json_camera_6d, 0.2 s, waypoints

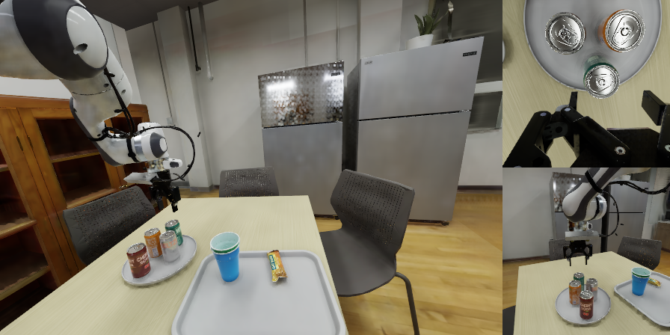R -340 173 762, 10 97 23, -91 -1 42, 75. Camera 482, -10 -97 -24
{"arm": {"position": [-0.340, 0.173, 0.762], "rotation": [-0.412, 0.252, -0.876, -0.906, -0.005, 0.424], "gripper": 0.075}}

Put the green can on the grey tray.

{"arm": {"position": [-0.336, 0.200, 0.768], "rotation": [-0.412, 0.253, -0.875, -0.905, -0.004, 0.425], "gripper": 0.076}}
